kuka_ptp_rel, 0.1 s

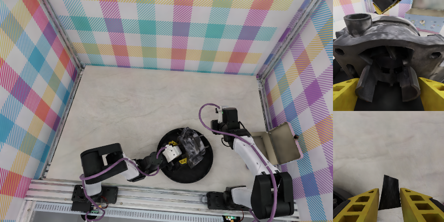R joints 9 77 44 -21 1 2, 343 -253 106, 59 7 -80, 12 -99 1, 26. L joints -65 108 27 63 -9 -2, 201 -72 67, 53 -79 -32, -83 -55 -2, 75. Camera -90 -10 1000, 48 1 -88, 5 -100 1

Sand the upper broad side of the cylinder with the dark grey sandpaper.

R: PTP_REL {A1 1.22, A2 -0.43, A3 2.64, A4 -3.49, A5 -0.16, A6 -0.01}
R: GRIP(20.9)
L: GRIP(70.1)
